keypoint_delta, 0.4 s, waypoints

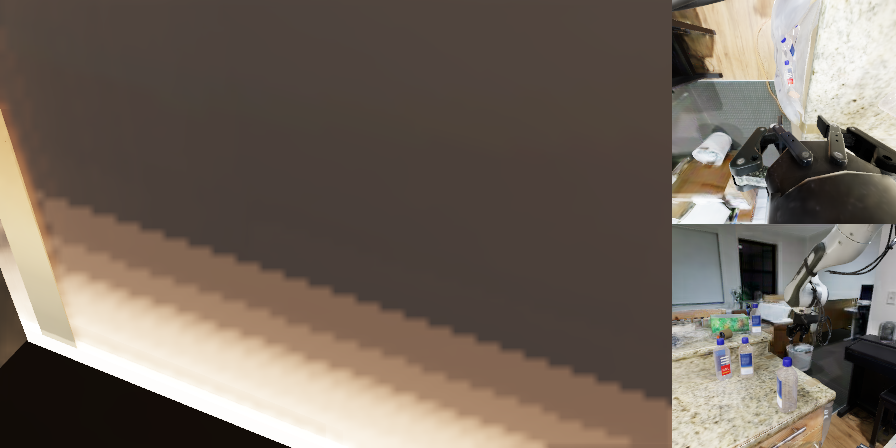R -27 734 1171, -20 98 9, -41 0 -91, 64. Camera 849, 0 66 75, 100 0 0

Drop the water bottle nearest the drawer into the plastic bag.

R504496492502499504498499496
